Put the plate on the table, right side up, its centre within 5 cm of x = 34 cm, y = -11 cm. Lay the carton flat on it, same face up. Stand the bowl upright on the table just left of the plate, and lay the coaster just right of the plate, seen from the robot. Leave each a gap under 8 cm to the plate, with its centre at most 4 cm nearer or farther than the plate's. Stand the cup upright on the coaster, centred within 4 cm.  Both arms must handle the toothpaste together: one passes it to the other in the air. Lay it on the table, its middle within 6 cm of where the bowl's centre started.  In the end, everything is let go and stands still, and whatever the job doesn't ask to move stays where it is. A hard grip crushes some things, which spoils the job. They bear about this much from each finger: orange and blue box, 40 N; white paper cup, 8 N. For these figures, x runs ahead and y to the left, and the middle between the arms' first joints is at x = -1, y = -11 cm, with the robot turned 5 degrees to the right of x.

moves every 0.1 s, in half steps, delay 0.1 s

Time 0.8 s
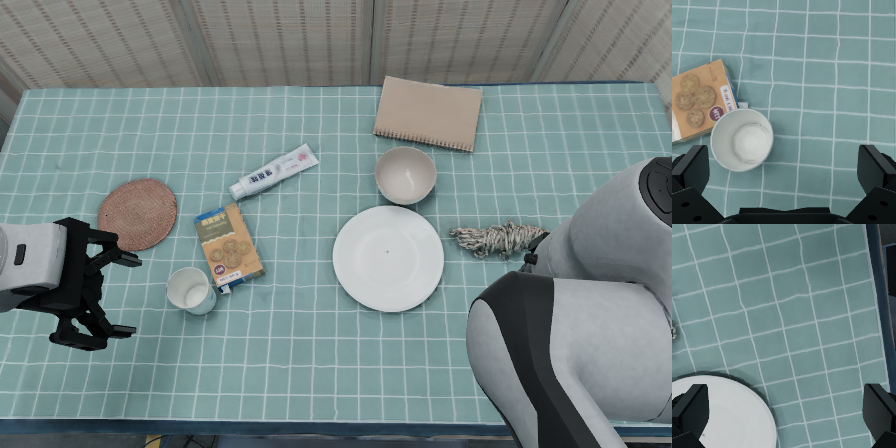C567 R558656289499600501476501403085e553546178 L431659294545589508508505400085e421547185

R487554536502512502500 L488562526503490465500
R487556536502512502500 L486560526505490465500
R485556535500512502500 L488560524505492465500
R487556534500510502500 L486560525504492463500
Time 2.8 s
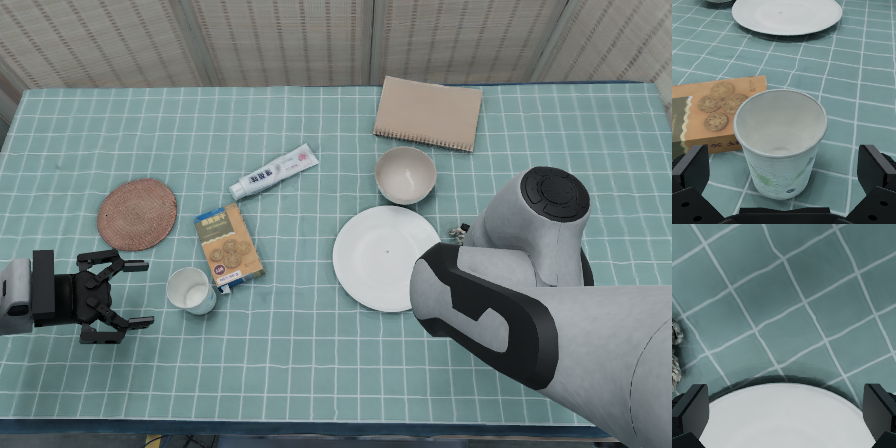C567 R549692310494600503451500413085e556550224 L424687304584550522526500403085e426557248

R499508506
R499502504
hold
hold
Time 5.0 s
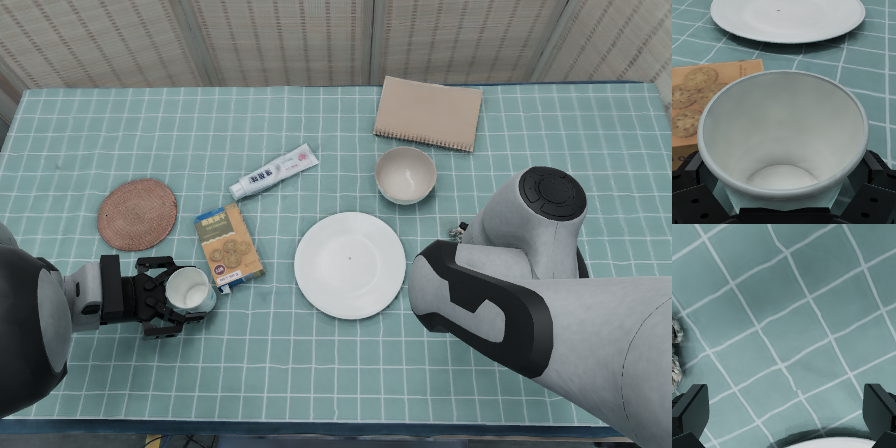C567 R549694311493600504451500413085e556551226 L439704308584550523526500404069e432566260

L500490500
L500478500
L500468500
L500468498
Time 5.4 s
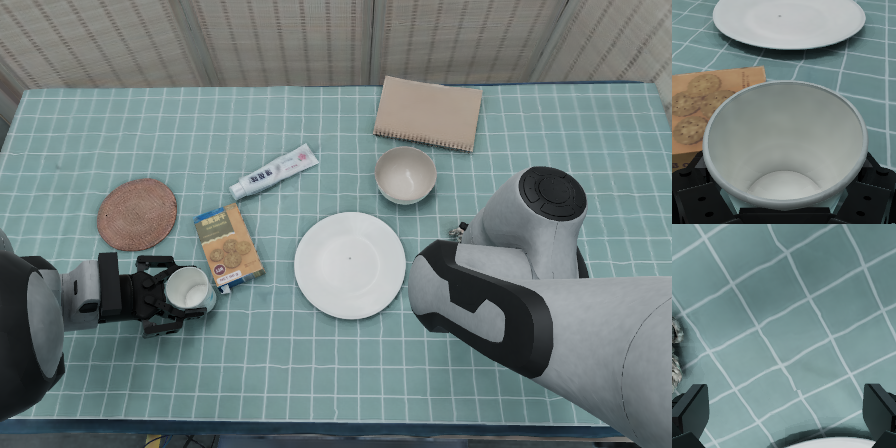C567 R549694311493600504451500413085e556551226 L439701309584550523526500404065e432565258

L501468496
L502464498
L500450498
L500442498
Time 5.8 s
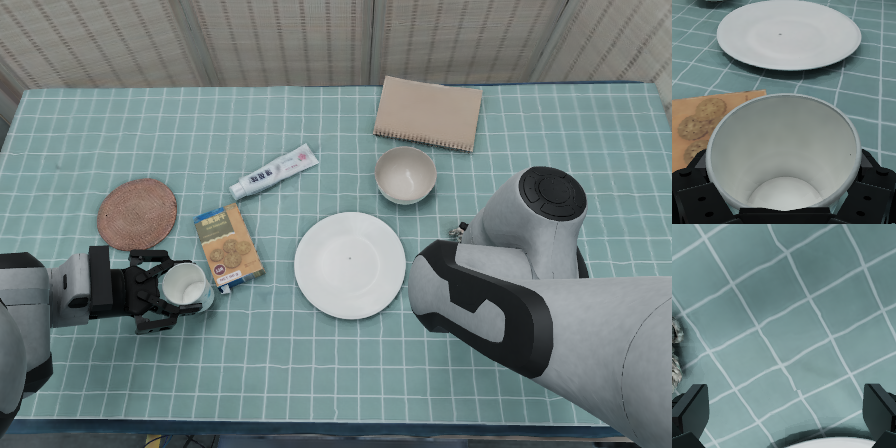C567 R549694311493600504451500413085e556551226 L439692309584550523526500404065e430559251

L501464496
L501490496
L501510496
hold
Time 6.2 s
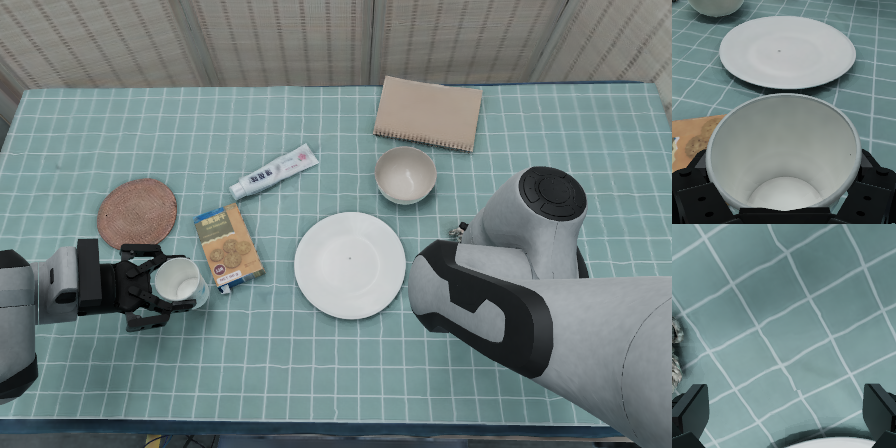C567 R549694311493600504451500413085e556551226 L439688308584550523526499404065e429555245

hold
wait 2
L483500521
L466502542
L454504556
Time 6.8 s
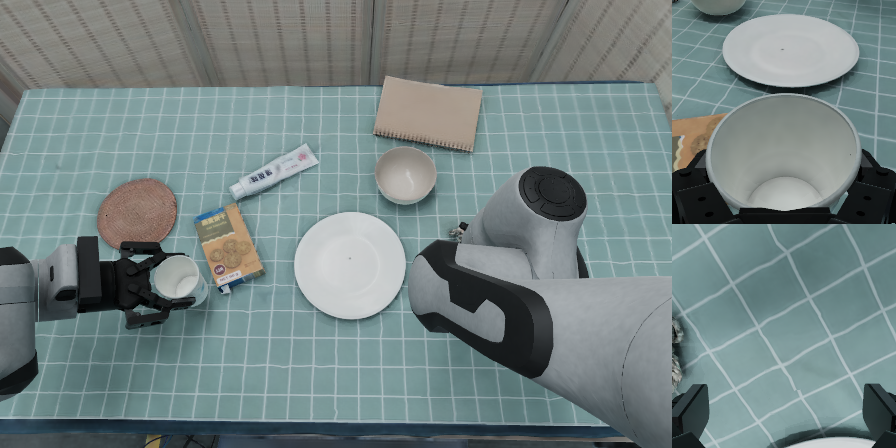C567 R549694311493600504451500413085e556551226 L437688311583550523527500404065e429557247

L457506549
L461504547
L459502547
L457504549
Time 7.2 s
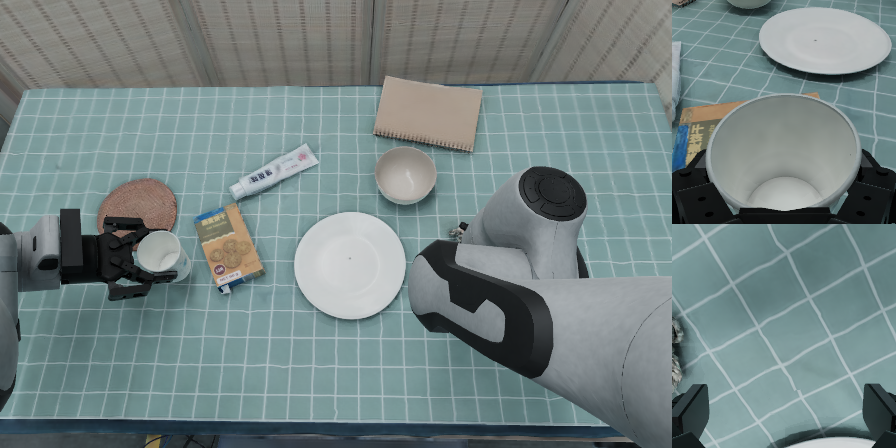C567 R549694311493600504451500413085e556551226 L428688322583550523527500404065e428562255

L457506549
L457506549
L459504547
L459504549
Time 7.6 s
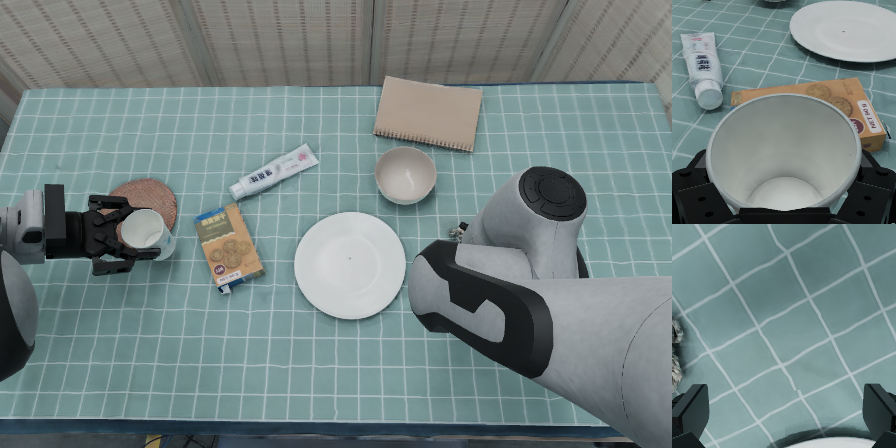C567 R549694311493600504451500413085e556551226 L419689332583550523527500404065e425569262

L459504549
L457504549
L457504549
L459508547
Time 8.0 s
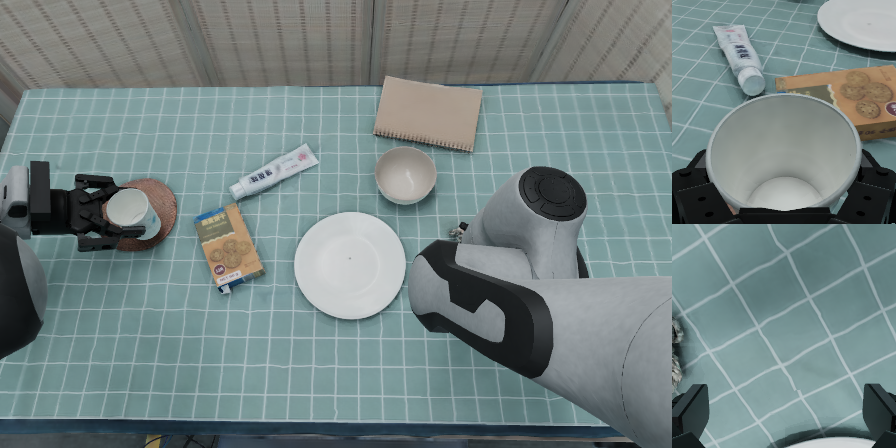C567 R549694311493600504451500413085e556551226 L411690343583550523527500404065e421576268

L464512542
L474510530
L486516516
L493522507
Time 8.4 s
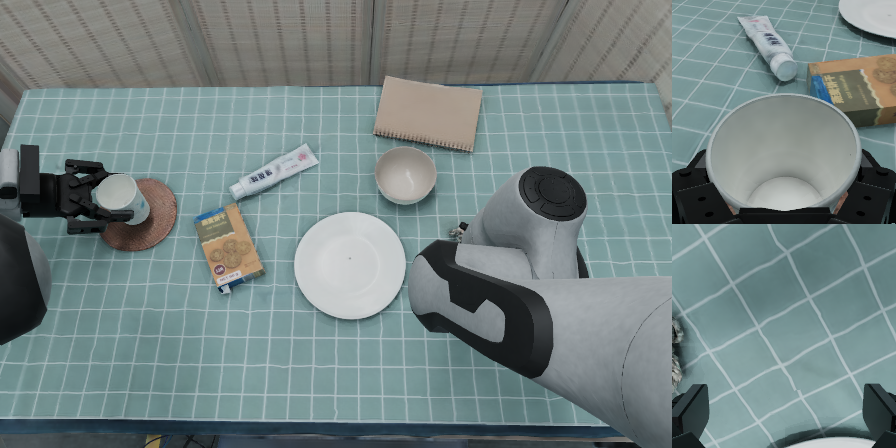C567 R549694311493600504451500413085e556551226 L404692350584550522526500403065e417583272

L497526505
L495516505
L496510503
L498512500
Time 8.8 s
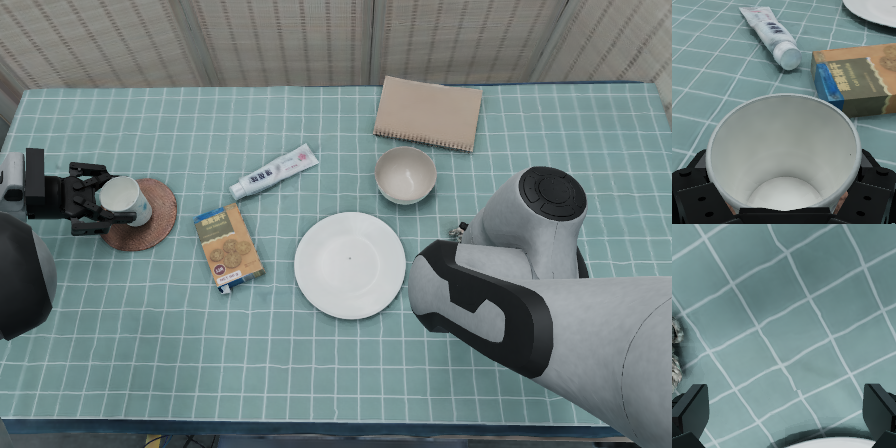C567 R549694311493600504451500413085e556551226 L404696351584550522526499403065e416586273

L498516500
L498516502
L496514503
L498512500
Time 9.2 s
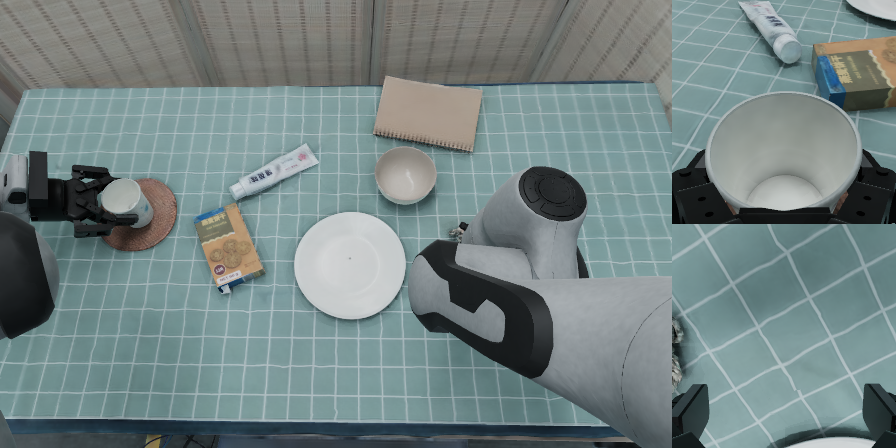C567 R549694311493600504451500413085e556551226 L404698351584550522526499403065e415588274

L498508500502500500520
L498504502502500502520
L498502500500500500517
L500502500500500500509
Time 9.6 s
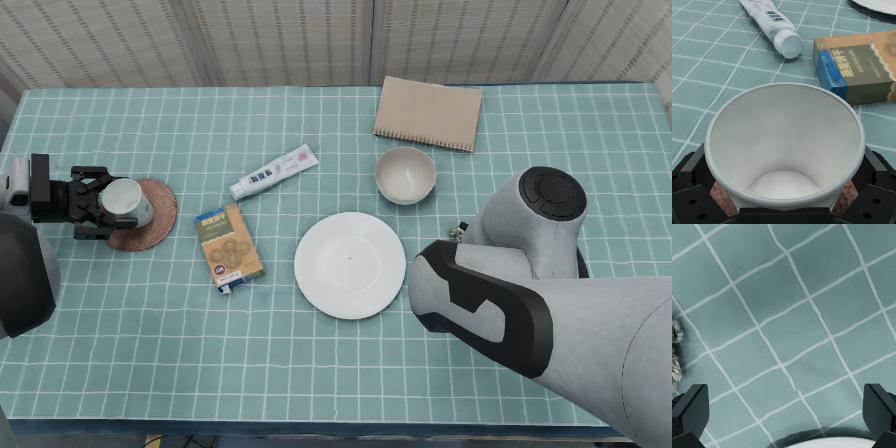C567 R549694311493600504451500413085e556551226 L404700351584550523526500403080e415588274

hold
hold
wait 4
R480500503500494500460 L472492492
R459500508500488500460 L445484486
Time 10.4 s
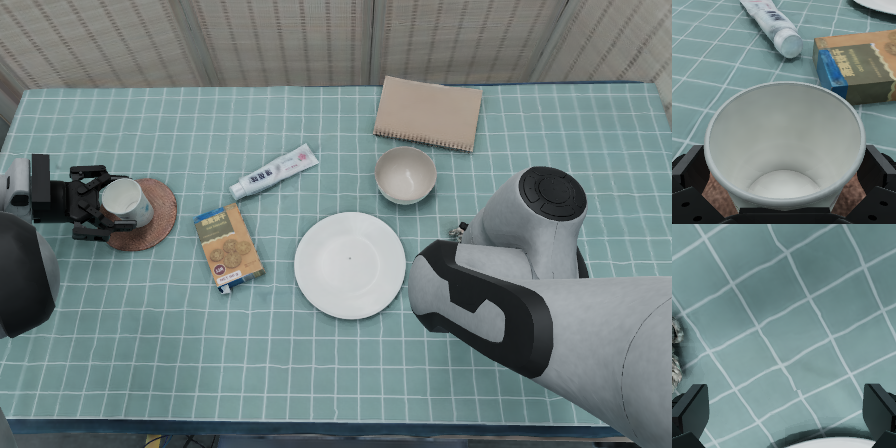C567 R549694311493600504451500413083e556551226 L403700351583550523526500403085e414588274

R446500515500486498464 L430472481
R450498514500486498473 L438468481
R457498513500486498482 L470454490499506508500
R459498510500486500491 L491436497499510516500
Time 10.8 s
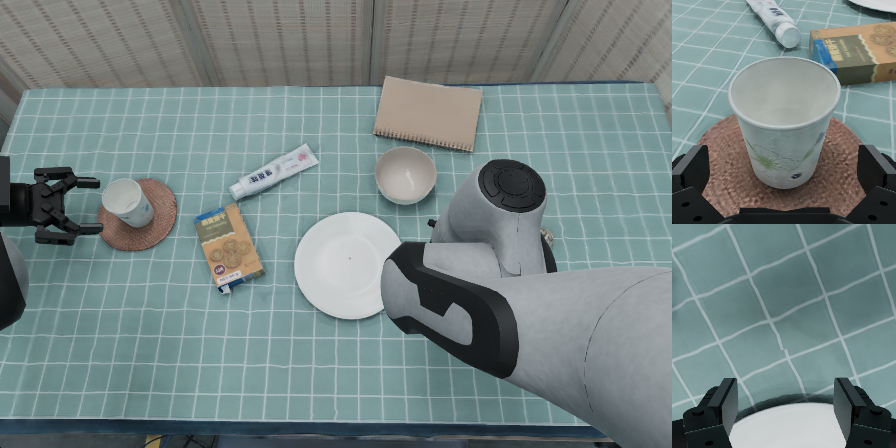C567 R538694313493600504461500408050e554552228 L390694347583551523526501403085e409587272

R471500507498490500500 L504442499499508516500
R488500504 L525462494499508516500
L544480485500510516500
L565478490501512522500
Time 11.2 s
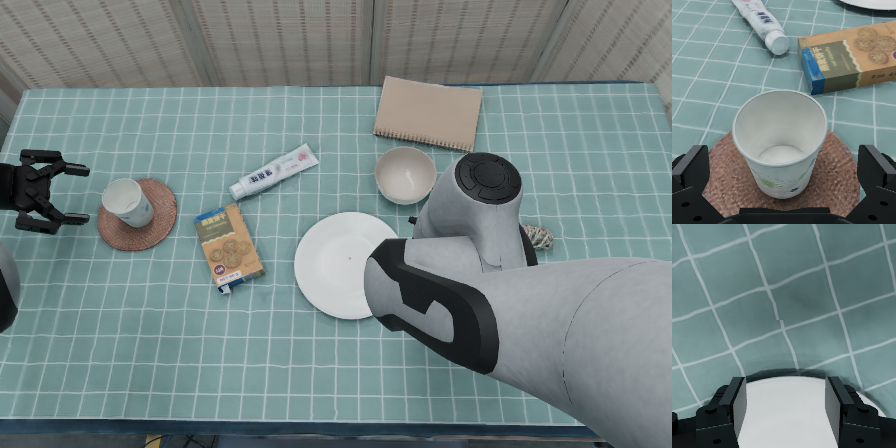C567 R533694315492600503466500406045e553553229 L392684347578560516518503402085e414579268

L569482489500510524500
L567500486499510522460
L567506486501510518460
L565504488501508518464
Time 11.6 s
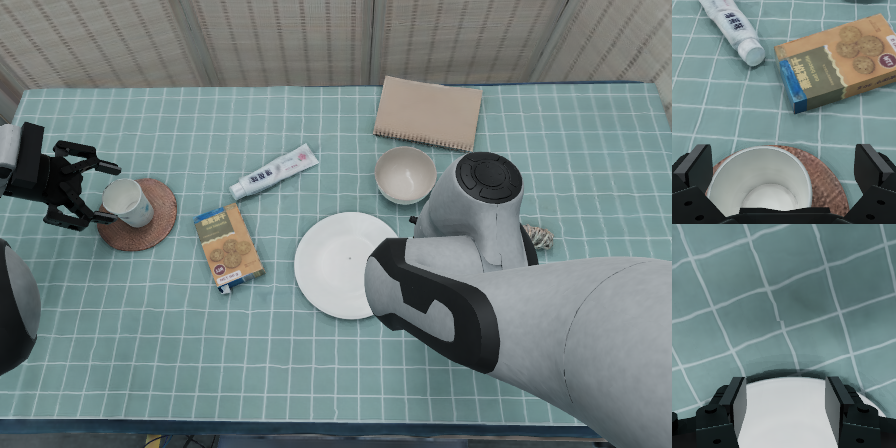C567 R533694315492600502466500406045e553553229 L406682345569572510508506401077e426569262

L565502486501508518472
L567502486501508518481
L567502488500508516490
L565504488500508516500
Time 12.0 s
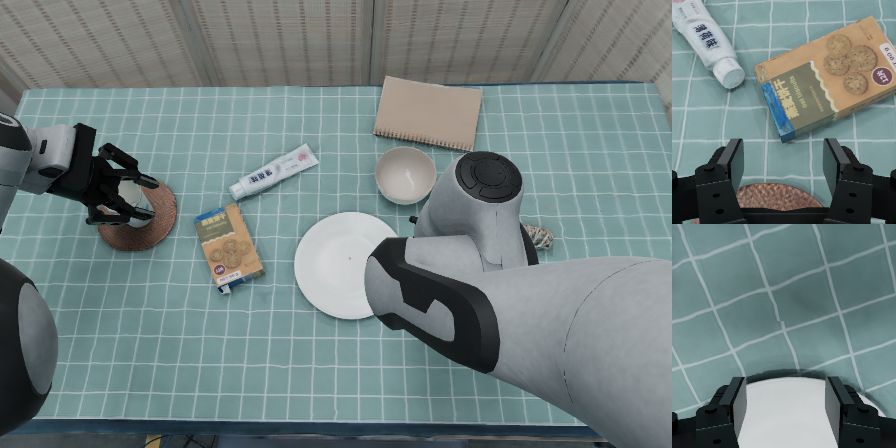C567 R533694315493600502466500406045e553553229 L420683343559580506500508400046e434563256

L565504488499508516500
L565504488499508518500
L567502488501508518500
L567502488501508518500
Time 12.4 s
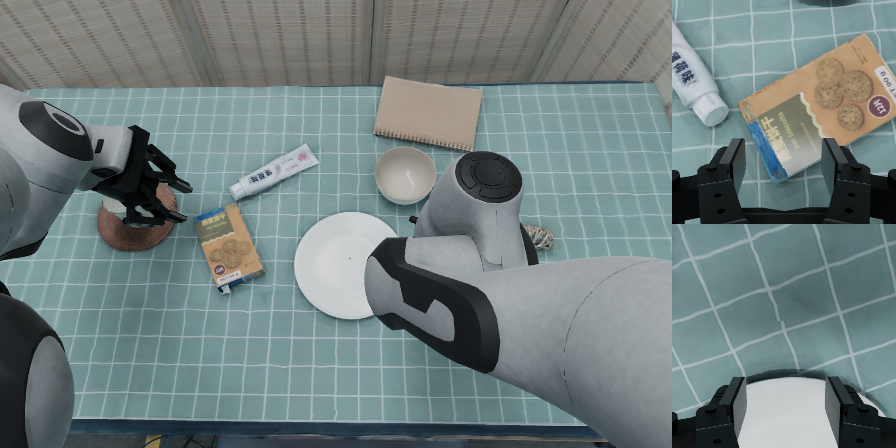C567 R533694315493600502466500406045e553553229 L434683342549587503492508401045e440559250

L565504486500508516500
L563504488500508516500
L563504488501508518500
L565504488499508518500
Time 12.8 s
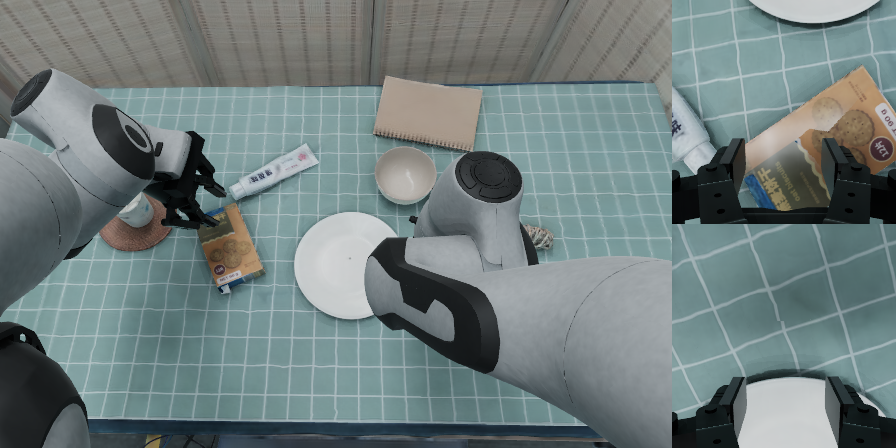C567 R533694315493600502466500406045e553553229 L448684340538593501484507402045e445557245

L567502488499508518500
L563504488501510518500
L561506488501510518500
L535504491500504510500
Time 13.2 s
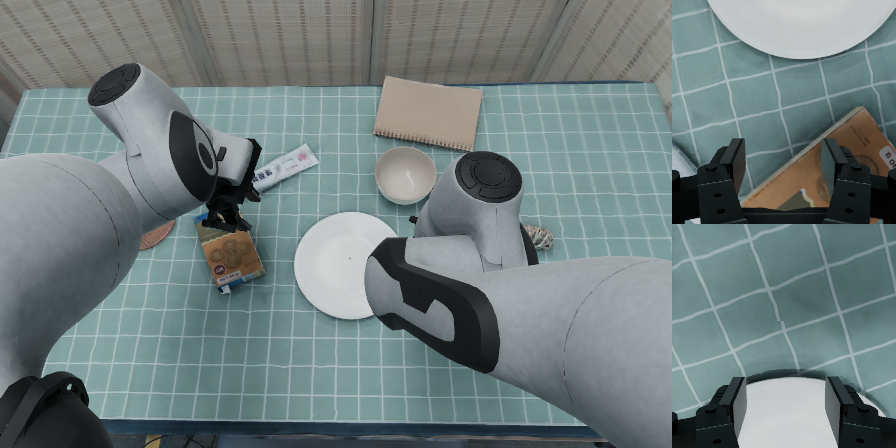C567 R533694315493600502466500406045e553553229 L463685338525597498475505403045e450556242

L527508494500504512500
L523512494500506514500
L540512494500506516500
L528508496500504510500
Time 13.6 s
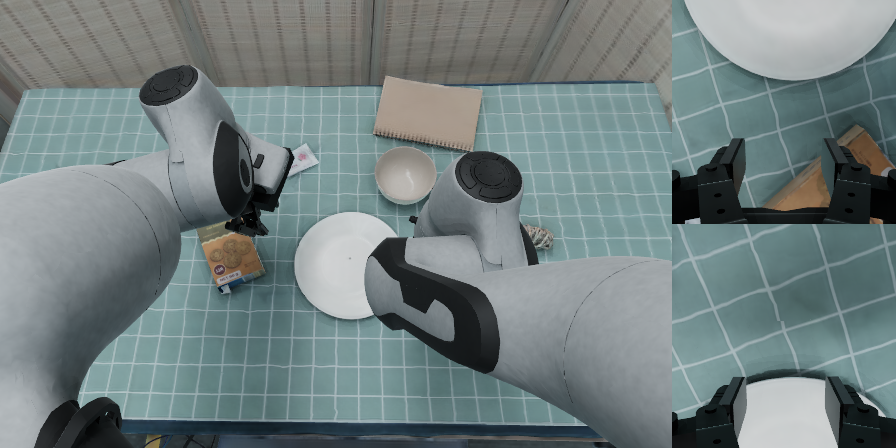C567 R533694315493600502466500406045e553553229 L470687337516599498470503405045e454557242

L506512499499502506500
L500516498499502504500
L508520497
L510516498501502504500
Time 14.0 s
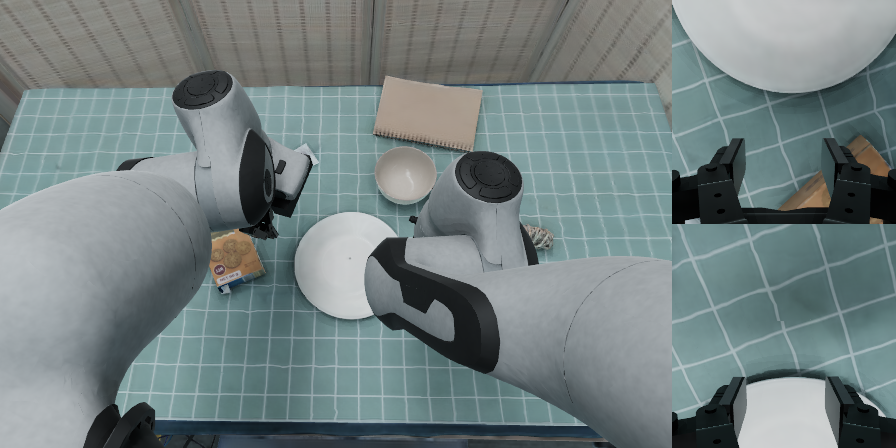C567 R533694315493600502466500406045e553553229 L473689336511599497467501405045e457558242

L506512499
L506512499501500504500
L508514497501500506500
L508512497
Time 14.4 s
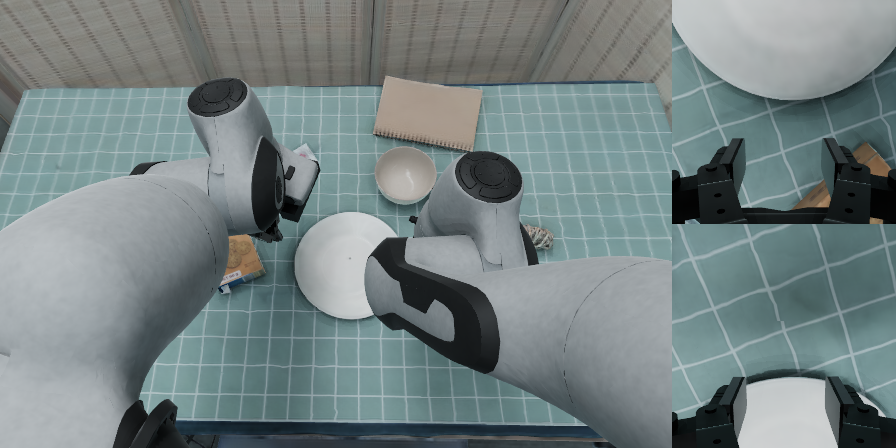C567 R533693315493600502466500406045e553553229 L474692336509600498466501406045e459560243

L504506497
hold
hold
hold
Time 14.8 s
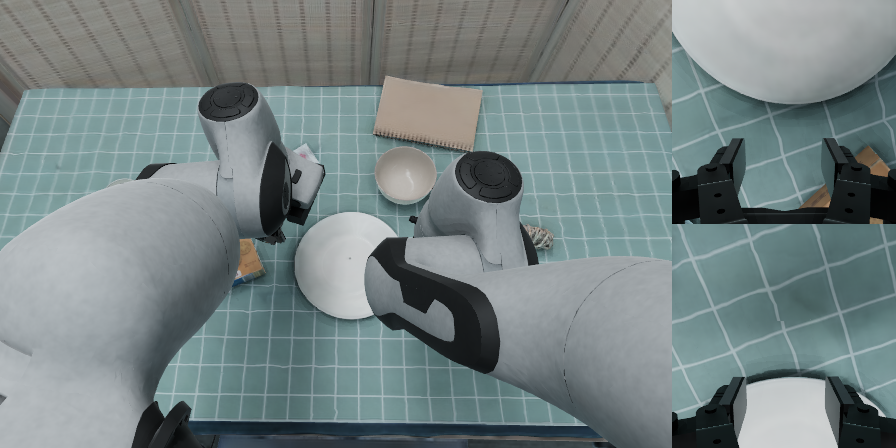C567 R533693315493600502466500406045e553553230 L475693336507600498466501406045e461561244

hold
R497526496 L499526494
R495554493 L500552490498502500500
R495574495 L503572491
R496570499 L504568497
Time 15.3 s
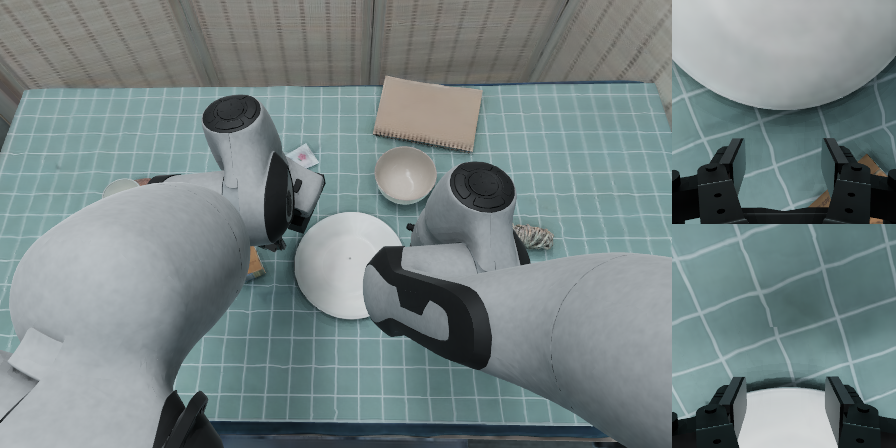C567 R533700313493600502466499406045e553555233 L475700334507600497466499406045e462563246

R497546505 L504544501
R495532507 L502530502
R495520505 L504518501
R497516505 L506516501
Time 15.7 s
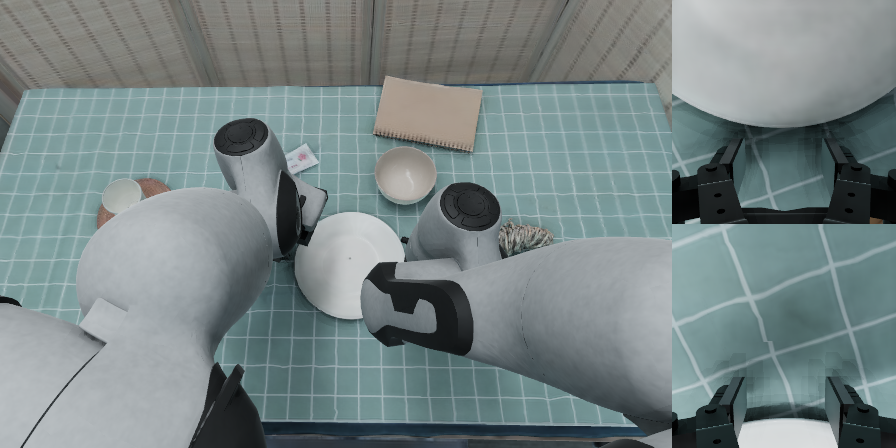C567 R532710313493600502466499406045e552560241 L476710334507600497465499406045e465568250

R495508505 L508508501
R493504505 L510502500
R491502505 L510502496
R492504503 L510502496
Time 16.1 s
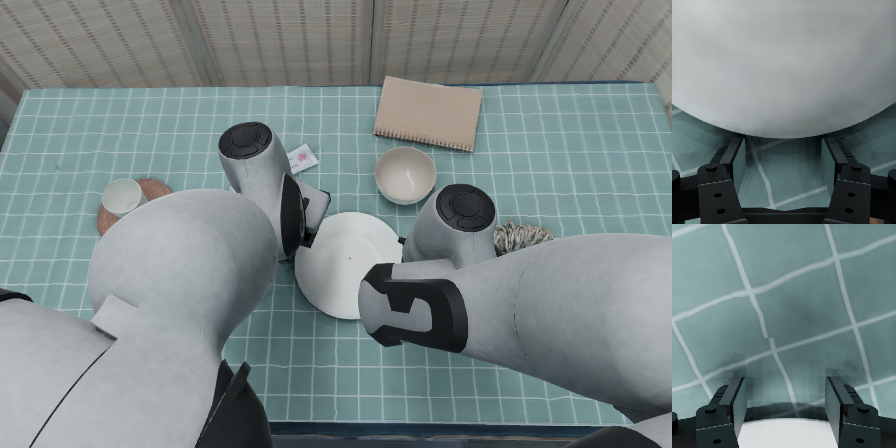C567 R531710314493600502466500406045e552560242 L477711334507600497465500406045e466568251

R493504505 L510502496
R495502505 L511502494
R489498506 L513500494
R487498506 L517500491
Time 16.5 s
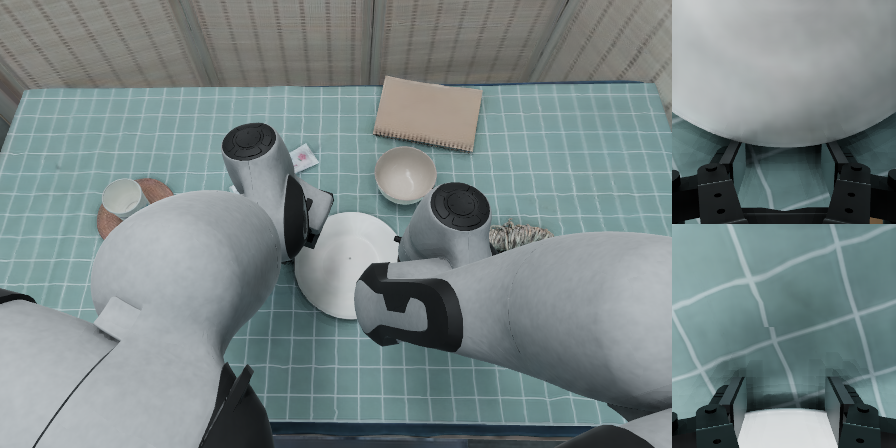C567 R529710314493600502466500406045e551561242 L478711333507600497465500406045e466568251

R487494506 L515496492
R487492506 L515494492
R487482506 L515484492
R484474504 L513474492
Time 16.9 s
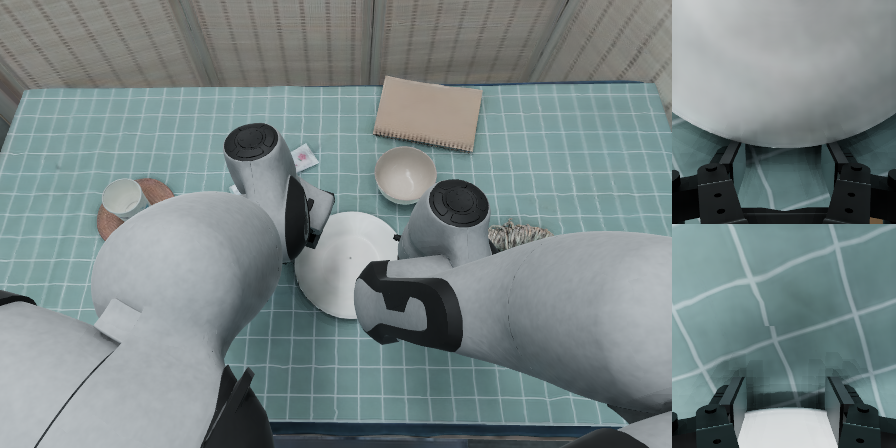C567 R530710314493600502466499406045e551560241 L478710333507600498466500406045e466568250

R484460504 L513460492
R484452502 L513452490
R486468502 L515470490
R486490502 L515492490
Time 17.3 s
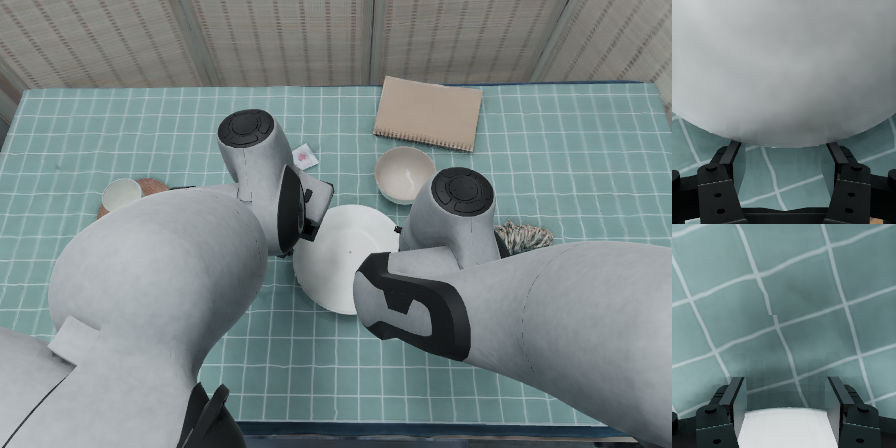C567 R530702315494600502466500406045e551557237 L478702334507600498466500406045e464564247

R484506504 L513506492
R485504508 L513502494
R487498508 L516498496
R487498508 L515498494
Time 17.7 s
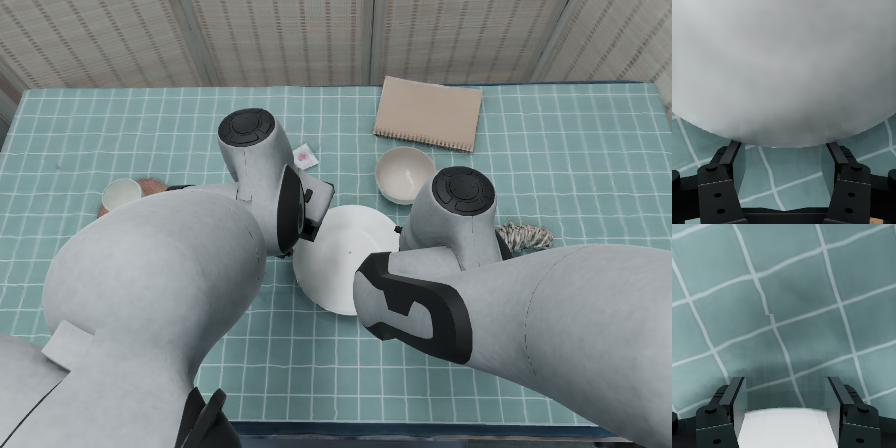C567 R529702314494600501466499406045e551556235 L478702333506600498466500406045e463563246

R487500506 L515498494
R487500506 L515498494
R487500506 L515498494
R487500506 L515498494
R487500506 L515498494
R487500506 L515498494
R487500506 L515498494
R477502481 L505500469
R469504456 L497502444
R462502441 L491502427
R463500443 L492502433
R464500449 L494502436
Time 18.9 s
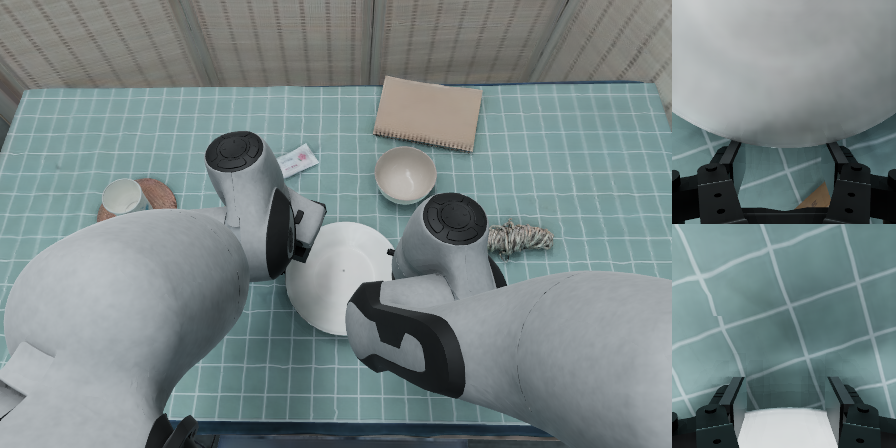C567 R526703304494600501466499406045e550554232 L474703323507600497466500406045e460560242

R465502447 L494504436
R465502447 L494502434
R466502449 L494502436
R473500472 L502500459
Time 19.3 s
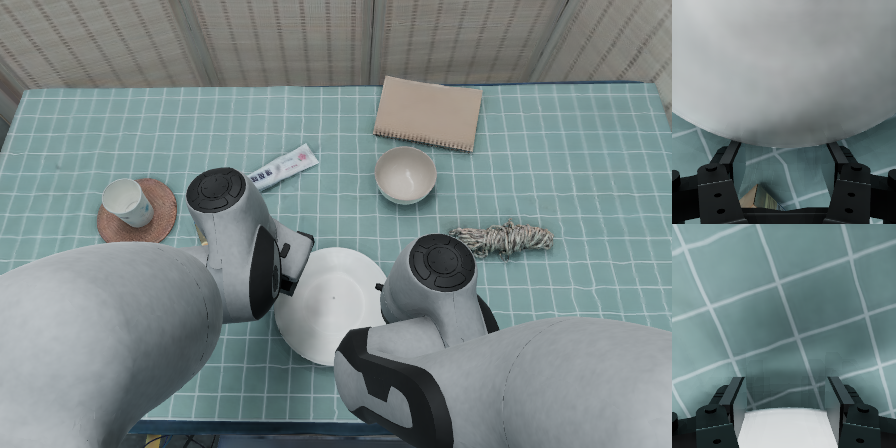C567 R521704291494600501466499406045e548552226 L470704310506600497466500406045e456555237

R476500477 L505502465
R477502479 L505504467
R473506472 L502506459
R477502481 L506502471
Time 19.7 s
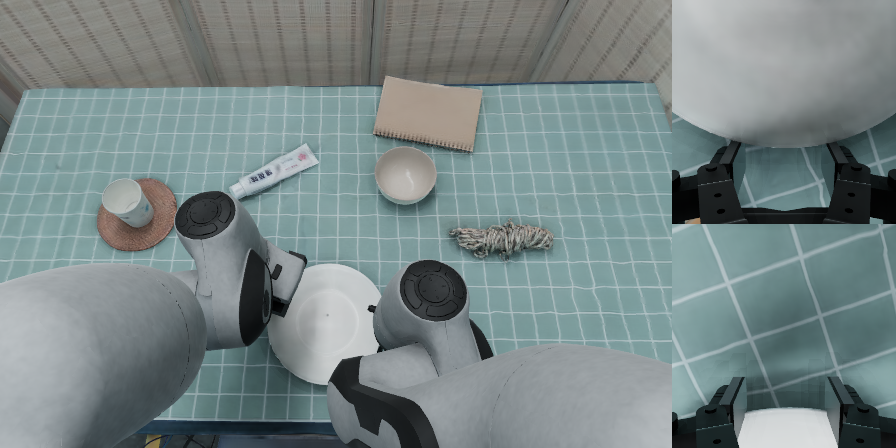C567 R519705285493600501466499406045e547551225 L468705304506600497466500406045e454554235

R483506497 L512506484
R486510502 L515512490
R484514502 L513516490
R484516502 L513516490
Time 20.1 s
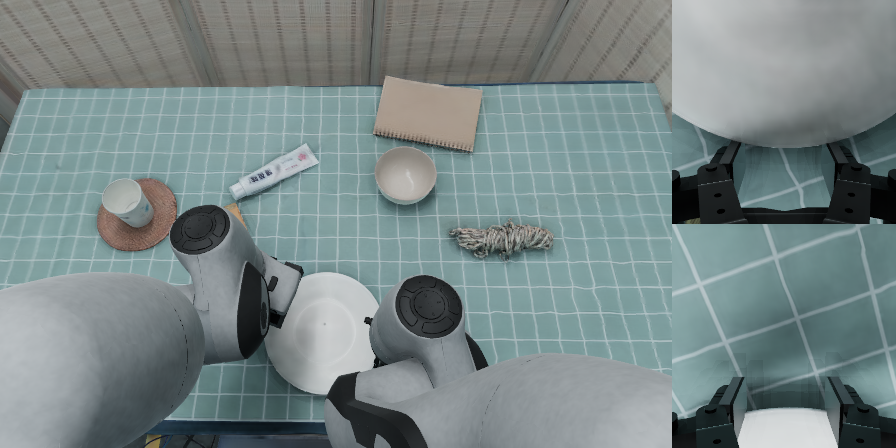C567 R518707283493600501466499406045e546551225 L467707302506600497466500406045e454554235

R484510504 L513510492
R487510506 L515510494
R487512508 L516512496
R487508508 L516508496
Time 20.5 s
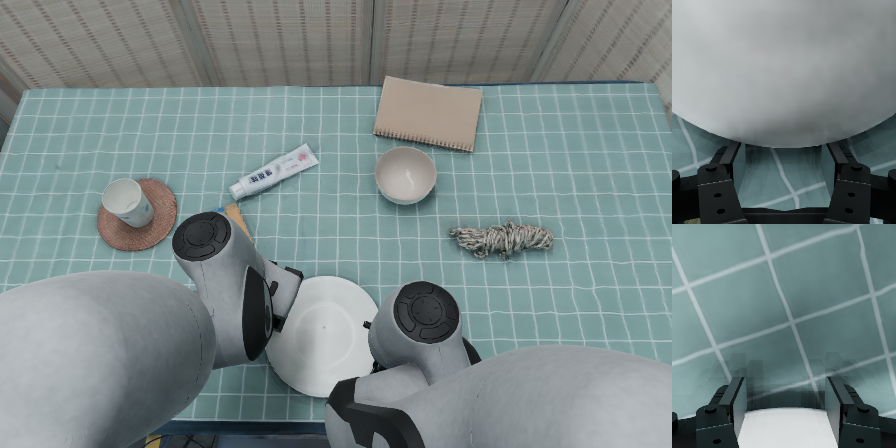C567 R518709282493600501466499406045e546552228 L467710301506600498466500406045e455555237

R485502508 L514502496
R485496510 L514498496
R485498508 L514498496
R487498508 L516498496
R487498508 L515498494
R487498508 L515498494
R487498508 L515498494
R487498508 L515498494
R487498508 L515498494
R487498508 L515498494
R487498508 L515498494
R487498508 L515498494
R496500503 L504498497
R508500499 L494498501
R514490498 L488490504
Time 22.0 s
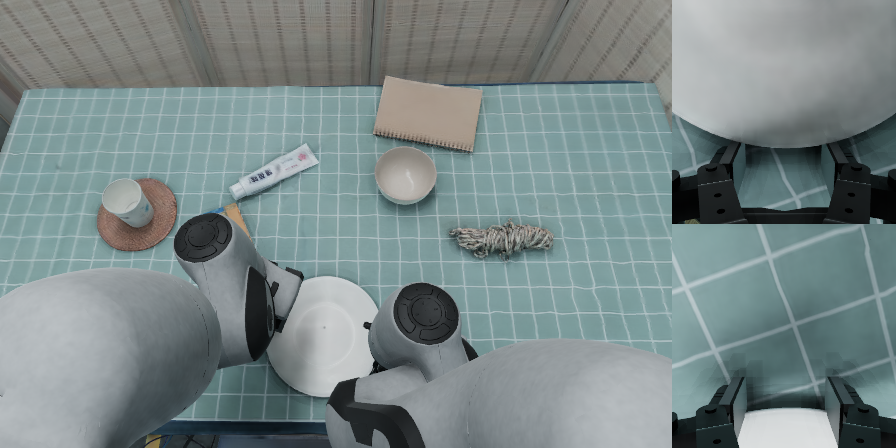C567 R518710282493600502466499406045e546553228 L466711301507600497466500406045e456555238

R519480495 L485482506
R495466509500496502500 L481466511500494498500
R473462522501490504500 L479458511499488496500
R456472541499484506500 L469462521501480492500
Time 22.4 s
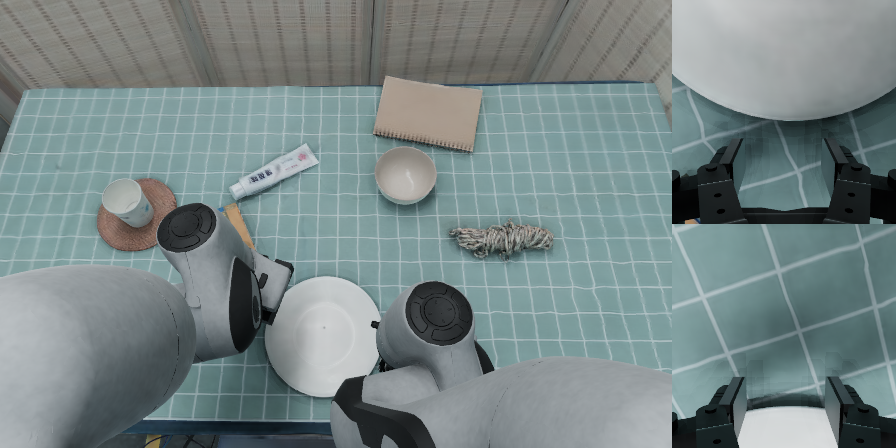C567 R519706283492600503469500405045e547551225 L463706303508600498469500405045e452554236

R455486548499482508500 L460474527500472488500
R453494550499484508500 L450482532500468486500
R451494548499484508500 L455480535500470486500
R451490546497482509500 L459478537502470486500
